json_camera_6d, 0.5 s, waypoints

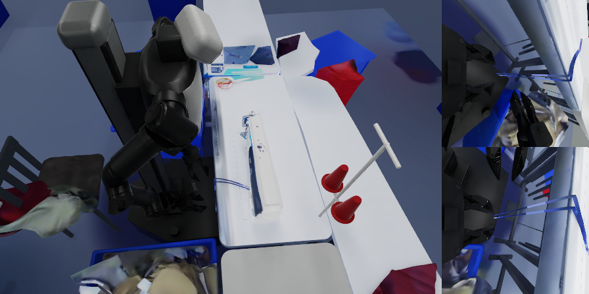R -91 299 1345, 61 23 76, 36 77 -53, 38. L -100 171 1417, 45 85 28, -77 53 -37, 51. Camera 1111, 0 -57 -82
{"right": {"position": [-0.091, 0.299, 1.345], "rotation": [0.703, -0.597, -0.387, 0.362, 0.768, -0.528], "gripper": 0.038}, "left": {"position": [-0.100, 0.171, 1.417], "rotation": [0.457, 0.044, -0.888, -0.765, 0.529, -0.368], "gripper": 0.051}}

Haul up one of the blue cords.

{"right": {"position": [-0.073, 0.301, 1.368], "rotation": [0.703, -0.599, -0.383, 0.364, 0.766, -0.530], "gripper": 0.027}, "left": {"position": [-0.100, 0.170, 1.417], "rotation": [0.458, 0.044, -0.888, -0.765, 0.528, -0.368], "gripper": 0.051}}
